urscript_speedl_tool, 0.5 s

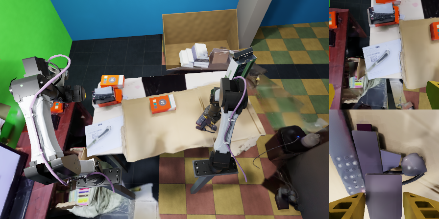R 263 1051 533, -1 100 -1, 67 0 -74, 35. L -405 624 430, -7 88 48, 99 2 11, 93. Camera 1136, -2 86 50, 100 2 0

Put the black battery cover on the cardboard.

speedl(in_tool([-0.016, -0.008, 0.002, 0.00, 0.01, -0.10]), a=5) # right
rq_move(172) # right
speedl(in_tool([0.000, 0.000, 0.000, 0.00, 0.00, 0.00]), a=5) # left
rq_move(0) # left
